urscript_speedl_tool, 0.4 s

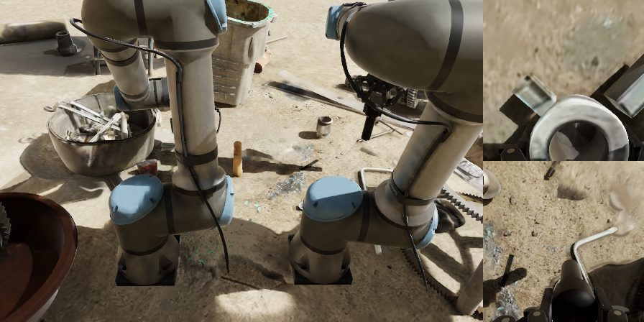R 392 532 925, 0 100 0, 87 0 -49, 40. L -174 738 999, 0 100 0, 68 0 -73, 74. Camera 764, 1 62 79, 100 -1 0

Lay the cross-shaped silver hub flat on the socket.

speedl(in_tool([0.000, 0.000, 0.000, 0.00, 0.00, 0.00]), a=5) # right
rq_move(200) # right
speedl(in_tool([0.130, 0.077, -0.116, -0.01, -0.01, -0.10]), a=5) # left
rq_move(99) # left
